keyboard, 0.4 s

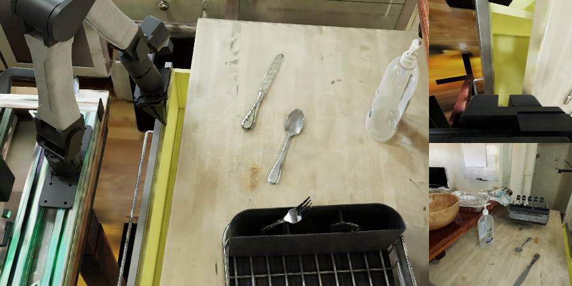R -119 1023 724, 33 94 -3, 94 -33 -9, 0. Camera 1001, 0 84 54, 100 0 0

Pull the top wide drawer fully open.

> a2 f47 s3 e1
